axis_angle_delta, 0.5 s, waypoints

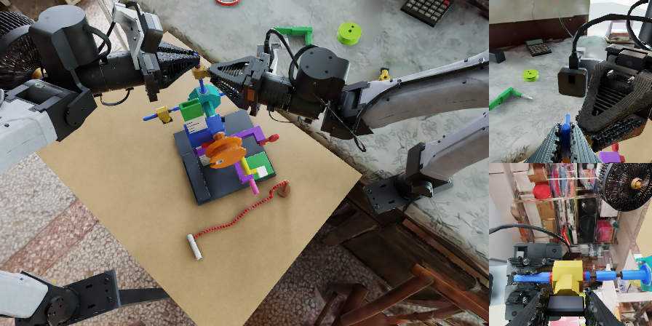R 271 -38 256, 61 79 1, -6 5 -100, 25. L 291 -5 288, 3 -98 -18, -100 -3 1, 8. Camera -83 15 709, 36 -10 -93, -32 -95 -2

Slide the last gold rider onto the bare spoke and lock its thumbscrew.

right position: -0.9 -2.0 -1.7; rotation: -0.91 0.35 -0.23 3.3; gripper: 4.2
left rotation: 0.58 -0.05 0.82 0.1; gripper: 0.4
